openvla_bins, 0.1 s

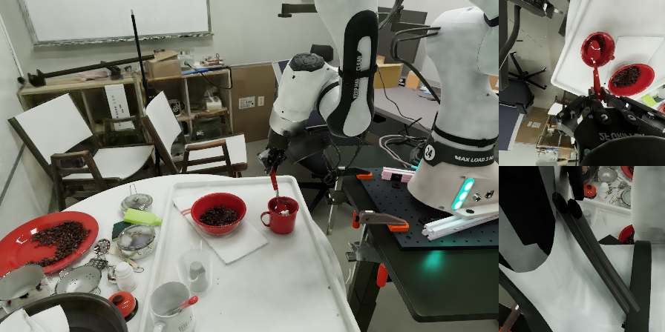R 63 10 863, -17 66 73, -80 33 -50, 17. Camera 626, 0 -86 -51

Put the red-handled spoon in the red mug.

128 128 128 129 128 128 0
